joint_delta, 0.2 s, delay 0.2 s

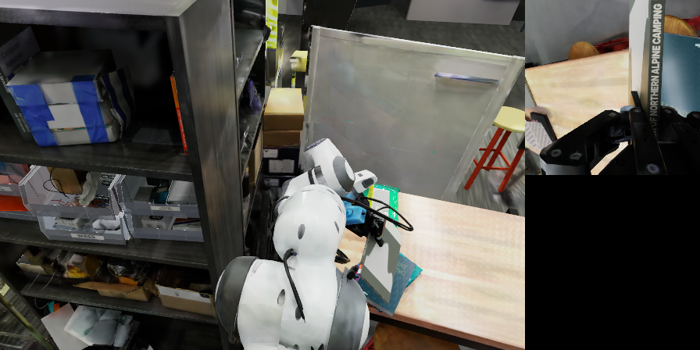R joints 13 2 -38 -112 -39 102 27, 414 -364 273, -40 -52 -75, 50 56 -66, 10. Camera -140 39 1052, 75 -9 -66, -12 -99 0

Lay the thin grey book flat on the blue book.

R358826508772670462370491
